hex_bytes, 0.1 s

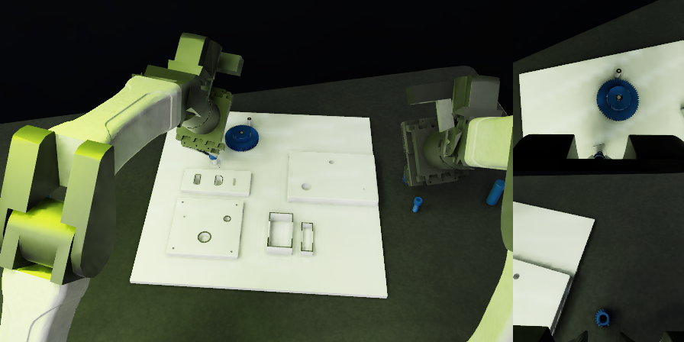R 268 681 586, -14 73 67, 98 1 19, 36. L -81 671 636, 18 80 57, 95 -1 -30, 10. Camera 717, 0 75 66, 100 0 0

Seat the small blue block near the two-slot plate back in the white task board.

7E77FE81C8017F27FD8337FB801805800800800FFF
